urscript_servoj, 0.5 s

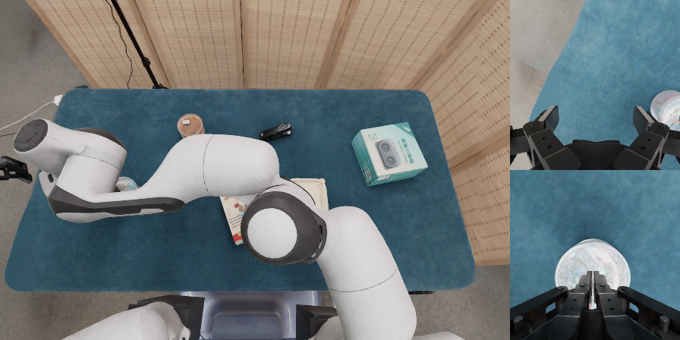R joints 27 74 66 -65 -65 103 -86, 358 420 93, 0 0 -100, 81 59 0, 3. L joints 29 -3 21 -137 1 134 -28, 318 623 200, 0 0 -100, 53 -85 0, 85. Camera 146 3 855, 37 2 -93, 7 -100 1
servoj([0.4650, 1.2861, 1.1599, -1.1372, -1.1291, 1.8046, -1.5021]) # right
rq_move(247) # right
servoj([0.5057, -0.0476, 0.3590, -2.3842, 0.0241, 2.3376, -0.4971]) # left
rq_move(0) # left

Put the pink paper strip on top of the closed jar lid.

rq_move(178) # right
